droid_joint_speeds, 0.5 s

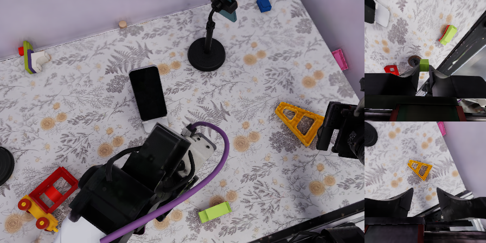R joints -12 51 48 -44 11 9, 230 -382 171, 62 -33 -72, -44 -90 3, 71. L joints -52 102 99 -69 6 8, 220 14 181, 12 -30 -95, -88 -48 5, 24. Camera 150 -6 772, 32 -10 -94, -31 -95 0

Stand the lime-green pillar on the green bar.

[-0.19, 0.23, 0.17, -0.02, -0.08, -0.10, 0.20, -0.44, 0.44, 0.18, 0.22, -0.14, -0.43, 0.87]
